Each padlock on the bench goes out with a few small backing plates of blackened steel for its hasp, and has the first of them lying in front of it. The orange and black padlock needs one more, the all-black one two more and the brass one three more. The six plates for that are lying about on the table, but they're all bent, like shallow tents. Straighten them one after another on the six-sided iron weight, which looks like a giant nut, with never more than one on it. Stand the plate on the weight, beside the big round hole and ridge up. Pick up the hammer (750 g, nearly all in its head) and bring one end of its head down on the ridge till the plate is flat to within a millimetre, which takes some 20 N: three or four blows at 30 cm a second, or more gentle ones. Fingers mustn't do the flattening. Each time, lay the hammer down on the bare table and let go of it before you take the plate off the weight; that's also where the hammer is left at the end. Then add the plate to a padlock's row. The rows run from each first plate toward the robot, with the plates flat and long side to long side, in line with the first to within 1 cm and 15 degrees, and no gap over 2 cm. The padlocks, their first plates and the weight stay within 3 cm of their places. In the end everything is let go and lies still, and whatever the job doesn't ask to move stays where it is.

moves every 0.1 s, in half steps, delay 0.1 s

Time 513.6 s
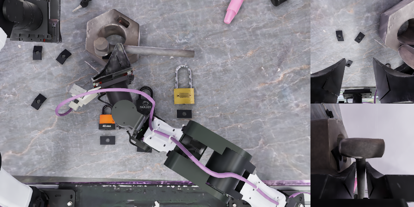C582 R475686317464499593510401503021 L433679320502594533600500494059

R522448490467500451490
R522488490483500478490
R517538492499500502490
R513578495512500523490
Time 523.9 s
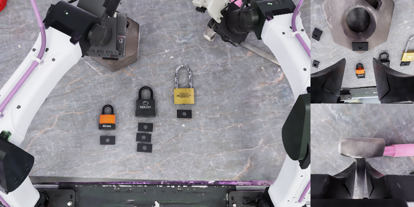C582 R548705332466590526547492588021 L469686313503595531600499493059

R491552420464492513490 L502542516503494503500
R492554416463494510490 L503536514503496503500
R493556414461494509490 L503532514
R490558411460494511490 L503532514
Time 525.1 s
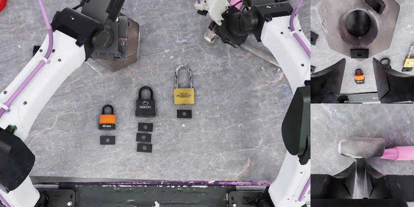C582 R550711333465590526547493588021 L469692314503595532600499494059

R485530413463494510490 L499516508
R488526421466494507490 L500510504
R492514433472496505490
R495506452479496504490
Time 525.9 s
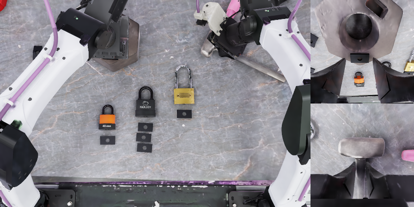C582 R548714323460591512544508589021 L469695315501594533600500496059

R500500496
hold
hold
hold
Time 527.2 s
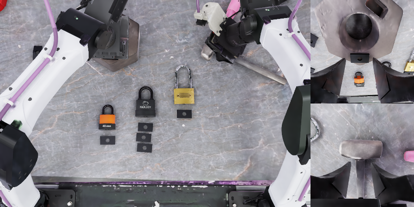C582 R547713323457590511543509590046 L469695315501594533600500496059

R513512490494502493500
R513512490494502493500
R513510490494502493500
R511482490496502494500 L500504500500500500495
R510454491496502494500 L498508499500500500495
R509454495 L500508500500500500474
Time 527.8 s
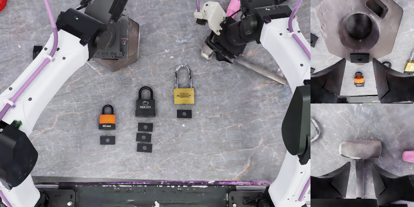C582 R547713322458590511543510590047 L469695315501594533600500496057

R505460498 L501504503501500498478
R504474495 L502500505503500499484
R505482493 L500498504503500499492
R506484496 L499498506503500499492
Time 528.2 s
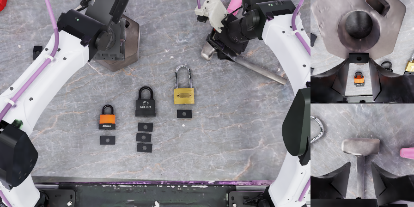C582 R547710322459591510544510589047 L469696314501595532600500496042

R505484498 L499500506503500499492
R504484502 L500478500
R502488501 L501456494
R502494501 L501438472
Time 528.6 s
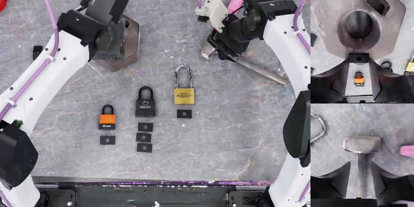C582 R548708322459591510544510589047 L469696314501595532600500496042

L497422451
L500416430505498498490
L497422416505496498490
L492446407503494499490
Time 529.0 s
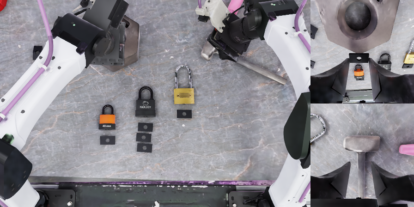C582 R548707322460591510544509589047 L469689308502595532600500495042

L489466408502494501490
L489480408502494501490
L490482411502492501490
L491482414504492500490
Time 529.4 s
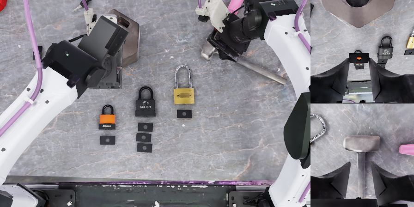C582 R548707322460591510544509589047 L469686293501595531600500495042

L492484416504492500490
L491490415504492500490
L492492418504492500490
L492498418504492500490
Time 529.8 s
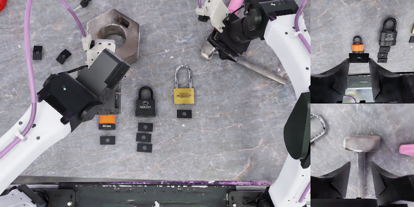C582 R548707322460591510544509589047 L468686278501595532600500495042

L492500418504490500490
L490506417504490500490
L489510419504490500490
L487518423504490502490
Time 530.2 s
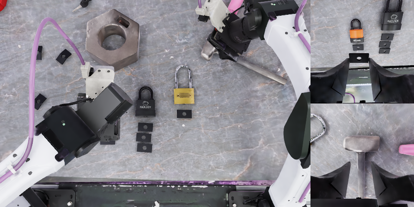C582 R548707322460591511544509589047 L468688264502595532600500495042

L489524425504488502490
L489538439502488501490
L491552450504488502490
L495562476505488498490
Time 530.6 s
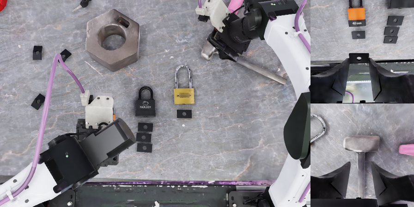C582 R548707322460591511544509589047 L466694251500595531600501496041

L502564494508490497490
L509546508509492495490
L514538517509494493490
L516534518509494495490
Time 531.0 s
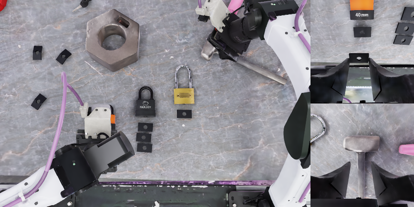C582 R548707322460591511544509589047 L464704248498595531600502499041

L511534516506496496490
L506530516504496500490
L506524516505496498490
L507518514
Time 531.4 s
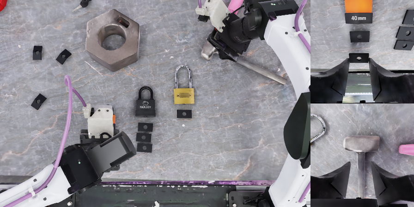C582 R548707322460591511544509589047 L466709248500595532600501500041

L503516514
L503514514
L500516515
L498516514
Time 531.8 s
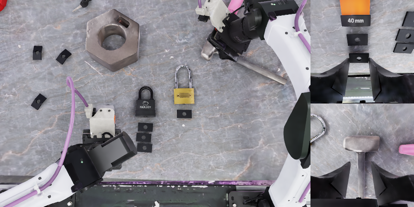C582 R548707322460591511544509589047 L467712249501595533600499500041

L496512514
L497506512
L497502512
L496500509
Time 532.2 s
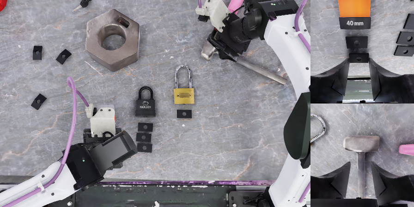C582 R548707322460591511544509589047 L467714249501594533600499500041

L494500508
L494500508
L494500508
L495500507
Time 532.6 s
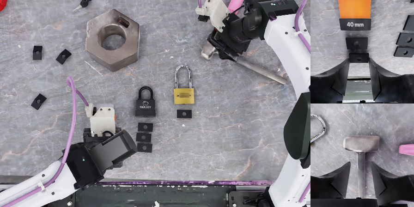C582 R548707322460591511544509589047 L467714250501594533600499501041

L498498506
L501498503
hold
hold
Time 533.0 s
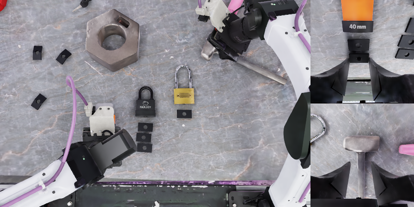C582 R548707322460591511544509589047 L466714250500594534600500501041

hold
L502496501
hold
L502498501
L502498501
L502498501
L502498501500500500519
L502498501500500500519
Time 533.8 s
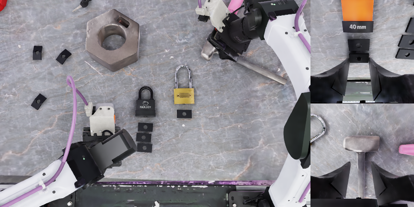C582 R548707322460591511544509589047 L466714251499594534600500501042

L502498501500500500517
hold
hold
hold
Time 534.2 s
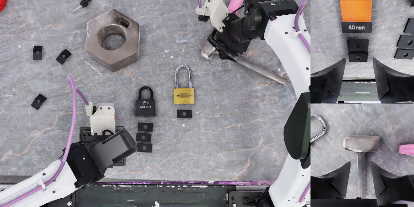C582 R548707322460591511544509589047 L466714251500594534600500501059

hold
L500476500
L501452498
L500426500
L499410497
L480418511499492502500
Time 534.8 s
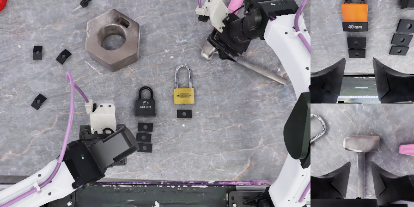C582 R548707322460591510544509589047 L468707252500594534600499501059

L464432524497484503500
L446460544495478507500
L440474555496476505500
L443484561497480503500
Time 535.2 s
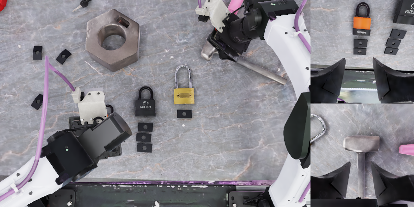C582 R548707322460591510544509589047 L464696258497594535599499511059

L450488566497482501500
L456492568498482499500
L460496568496482498500
L464498569497482497500
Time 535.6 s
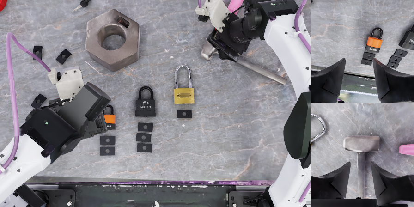C582 R548707322460591510544509589047 L454694269490594534597502525059

L467498573498484495500
L468500575501484494500
L469500578501482492500
L470500581503482493500
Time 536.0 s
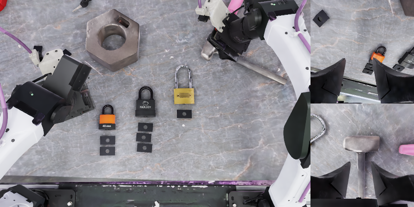C582 R548707322460591511544509589047 L446694280484594530593504537059

L471500583503480493500
L468500584503480493500
L468502584503480493500
L466504583503480493500
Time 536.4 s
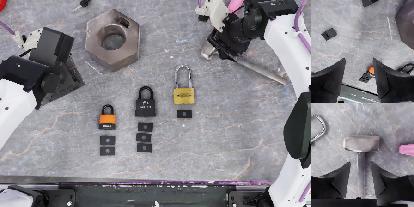C582 R548707322460591511544509589047 L439694292480594528587504548059

L469506582503480493500
L467508582503480493500
L468510580503478493500
L469516578503476493500
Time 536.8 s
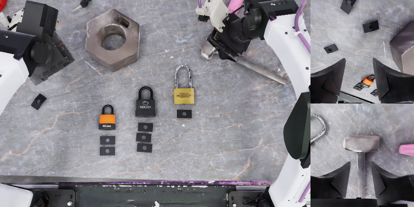C582 R548707322460591511544509589047 L432695305477594526581503558059

L469520576501476494500
L485540561501474494500
L495552546501472494500
L505546524501478494500
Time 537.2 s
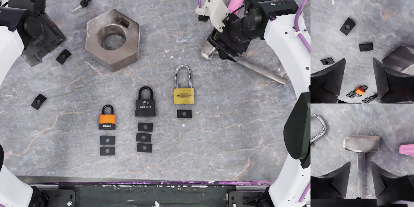C582 R548707322460591511544509589047 L427699317475594524575503566059

L511542520504480495500
L515534522509480495500
L517532521511480496500
L519534517508482497500
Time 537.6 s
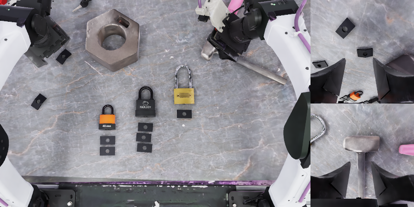C582 R548707322460591511544509589047 L428706318475595520570503572059

L517534512507484499500
L515528506504488500500
L514526504504492500500
L513528499503494499500
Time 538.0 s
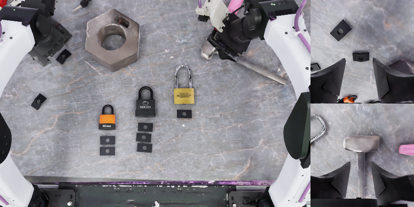C582 R548707322460591511544509589047 L429709320474594521565502576059

L512532498
L515536496
L513534495
L513528495
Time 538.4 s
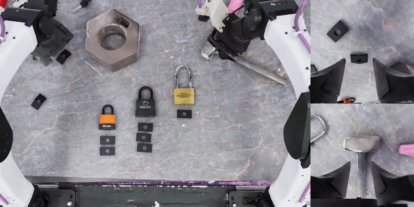C582 R548707322460591511544509589047 L429711320474594521565501576059

L511522496
L509518495
L508518492
L508518492
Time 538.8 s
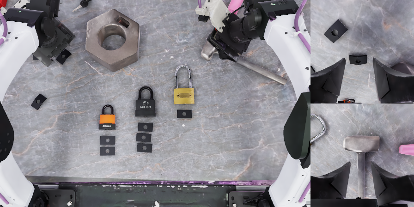C582 R548707322460591511544509589047 L430712321474594521565501576059

L508518492
L508514492
L505508498
L502504501
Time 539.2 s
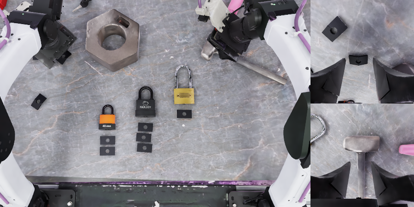C582 R548707322460591511544509589047 L431713320474594521564501577059

hold
hold
hold
hold
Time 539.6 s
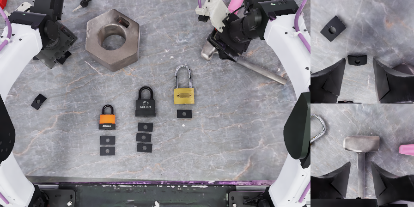C582 R548707322460591511544509589047 L431714320474594521563500577059

L499506497
L499510497
L499512497
L500510500
L499506502500500500473
L499506502500500500473
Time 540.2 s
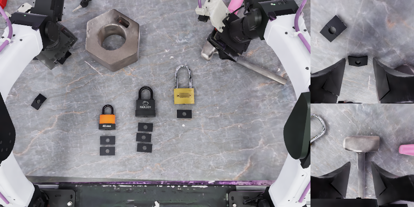C582 R548707322460591511544509589047 L431715320474594521563500577056

L498506499500500500481
L499506497497500501491
L499506497497500501491
L499506497497500501491
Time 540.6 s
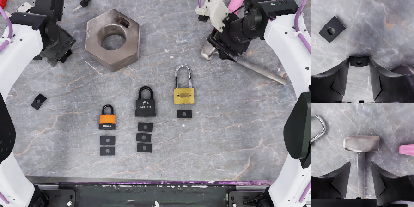C582 R548707322460591511544509589047 L431715320474594522563500577043

L489484495
L482464492
L482436490497514501490
L486410492500526500490
L500386496503536499490
L515364504508542497490
L538358514511546494490
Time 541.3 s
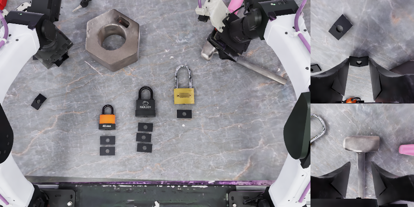C582 R548707322460591511544509589047 L429710317474595519570505572043

L553366510509548495490
L568382499505550493490
L577392492502552494490
L581398489502550494490
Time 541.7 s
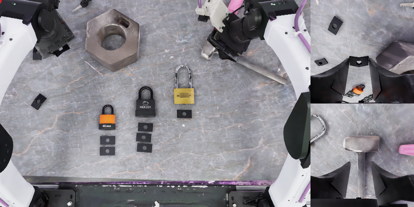C582 R548707322460591511544509589047 L435697320478594526582504557043

L583400490503550493490
L587412490505548493490
L591426487503548493490
R501506498500500500494 L591444485503548493490
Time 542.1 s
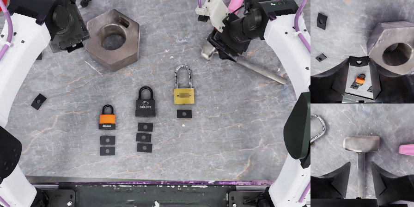C582 R548707322460591511544509589047 L447689319484594530592503538043

R502512496500500500494 L593456486501548494490
R502524494 L590478489501548494490
R503534493 L583494490501544494490
R504536486 L564498493501536494490
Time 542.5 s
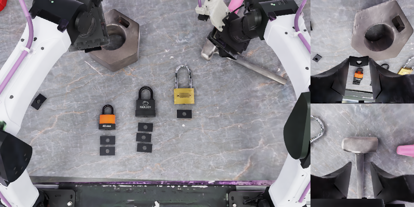C582 R548708323460591512544508589042 L460686317491594532598503518043

R504536486 L548504501503532493490
R503534488 L535508504503528493490
R501532487 L529514504504526491490
R501530487 L527516503503524493490
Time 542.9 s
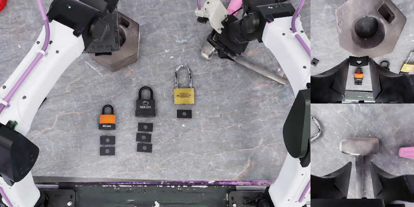C582 R548711323459591513544507589042 L466689316495595532600504506043

R502528486 L530512502504522491490
R502524486 L528500506504520491490
R502522486 L525498507506516492490
R501522483494500498500 L522498505504512491490
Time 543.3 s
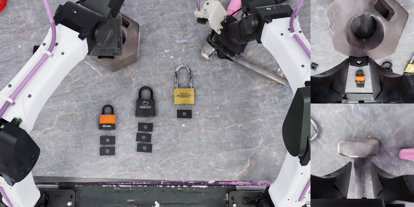C582 R548712324459590513544507590042 L467693316497595531600503500043

R501524483494500498500 L521504502504510491490
R503524484494500499500 L519504502503510493490
R503522484494500499500 L518498503503510493490
R503520484494500499500 L518490503504508491490
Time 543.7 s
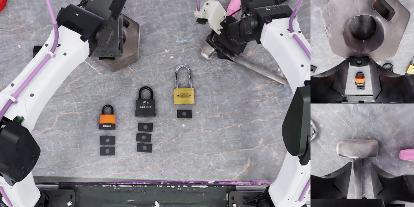C582 R548713324459590513544507590042 L467696316497595531600503499043

R503516484494500498500 L517486505504508491490
R503516484494500498500 L517486505504508491490
R503516482494500498500 L517486505504508491490
R503514484 L517486505504508491490
R502510490 L517486505505508493490
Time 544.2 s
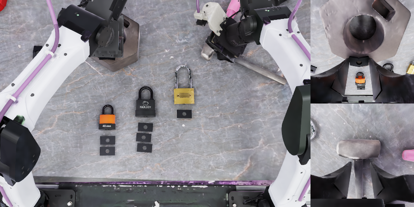C582 R548715322460591512544508589042 L467696316498595531600503498043

R502502496 L515486504505506493490
R502502496 L508488501
L503490499
L496490498
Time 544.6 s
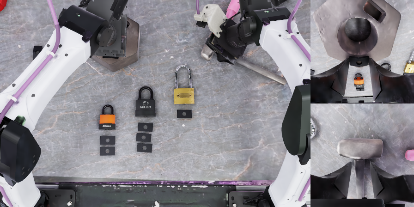C582 R548715322460591511544509589042 L470696317502594533600500495043

L496490498
L496490498
L496490498
L496490498
L497492497
L499496497
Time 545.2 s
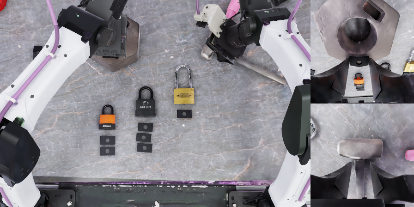C582 R548715322460591511544508589042 L470695317502594533600500494043

hold
L499502497
L499504497
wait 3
R501502498498500499490 L500506500
R501502498498500499490 L500510500
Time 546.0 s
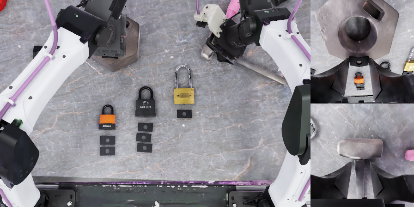C582 R548715322460591511544508589040 L470694316502594533600500494043

R502502496498500499461 L500510500498498499518
R500502496497500501467 L500508500500498500518
R501502498498500499480 L501506503500498500516
R501500498498500499479 L501506503
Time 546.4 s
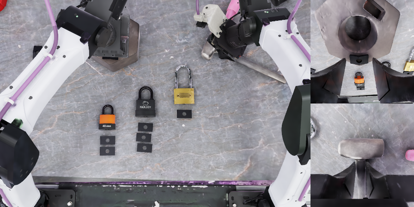C582 R548715322460591511544508589021 L470694316502594533600500494058

R501500498498500499479 L501506503
L501506503
L501506503
R500470500 L501482503
R500442500 L501458503
R499412502512498497490 L498434504
R495386507527494494490 L498412506
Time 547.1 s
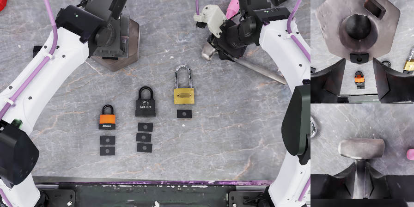C582 R548715321461592509544510589021 L470692316502594533600500494059

R490360518542492494490 L471430503
R486332522554488495490 L441452496
R484338532554490501490 L443478491494500504500
R483356549551492507490 L455480494
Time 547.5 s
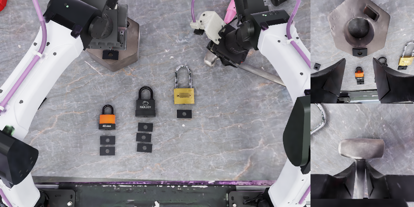C582 R549710316469595509542506590021 L468684318502594534600500495059

R482358551555490504490 L450478496
R482354547558488501490 L439480495498506499500
R480360546556488502490 L442480497
R479362550554488506490 L456480501
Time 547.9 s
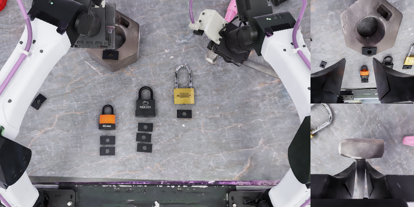C582 R549703316471595515541498591021 L463683317501594533600500496059

R476346557562488507490 L456480501501506498500
R483364556556490507490 L468484497501508498500
R479344554566488504490 L449482498501506498500
R477354553560490506490 L458482502
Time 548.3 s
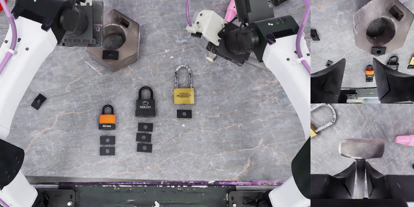C582 R548696315473594522536489592021 L455683318500595532600501496059

R479364554556490507490 L469482502503504497500
R467352556562490507490 L459482504503506497500
R472364555558490507490 L471484503503506497500
R474366556557492509490 L474484504503506497500
